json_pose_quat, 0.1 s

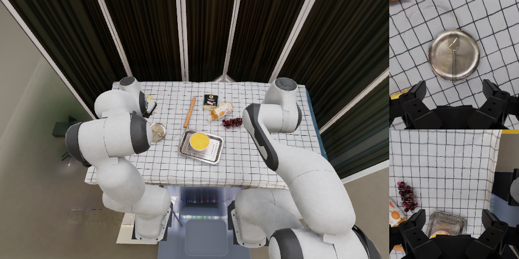R 327 -252 315, 0 -1 -100, -100 -3 0, 85. L 467 330 132, -3 -6 -100, -92 38 0, 85. Camera -124 22 1162, 47 2 -88, 4 -100 0
{"right": {"position": [0.327, -0.252, 0.315], "rotation": [0.004, 0.717, -0.697, 0.002], "gripper": 0.085}, "left": {"position": [0.467, 0.330, 0.132], "rotation": [0.027, 0.555, -0.831, 0.016], "gripper": 0.085}}

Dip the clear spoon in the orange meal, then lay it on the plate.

{"done": true}
